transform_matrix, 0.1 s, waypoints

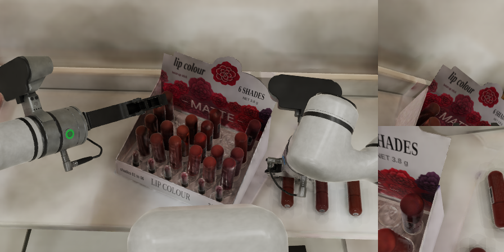R 405 -137 -5, 44 -5 -90, -11 -99 0, 35. L 448 98 118, 66 -65 -39, -31 -70 64, 41. Camera -105 16 722, 64 2 -77, 4 -100 0
right matrix: 0.893 -0.107 0.438 0.405 -0.096 -0.994 -0.047 -0.137 0.441 0.000 -0.898 -0.005; gripper: 0.035
left matrix: 0.687 -0.313 0.656 0.448 0.297 -0.703 -0.646 0.098 0.663 0.639 -0.390 0.118; gripper: 0.041

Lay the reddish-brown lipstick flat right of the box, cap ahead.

right matrix: 0.892 -0.109 0.438 0.402 -0.097 -0.994 -0.050 -0.137 0.441 0.002 -0.898 0.014; gripper: 0.036
left matrix: 0.691 -0.310 0.654 0.447 0.304 -0.695 -0.651 0.097 0.656 0.649 -0.386 0.118; gripper: 0.042
